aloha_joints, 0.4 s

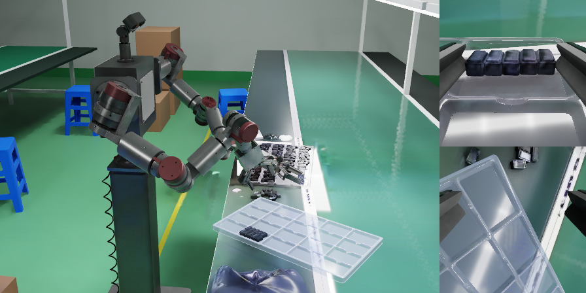R joints 154 -54 -113 -78 69 95 -82, 503 -207 127, 29 49 -82, 78 37 50, 81. L joints 30 102 18 -29 1 49 -117, 662 66 29, 91 -10 -41, -10 -99 0, 72. Camera 518 -1835 856, -10 93 -34, 99 11 0
[0.527, 1.773, 0.319, -0.511, 0.013, 0.856, -2.036, 0.87, 2.683, -0.937, -1.965, -1.361, 1.207, 1.663, -1.438, 0.98]

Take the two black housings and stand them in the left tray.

[0.528, 1.776, 0.323, -0.505, 0.013, 0.855, -2.041, 1.00, 2.683, -0.937, -1.965, -1.361, 1.207, 1.663, -1.438, 1.00]
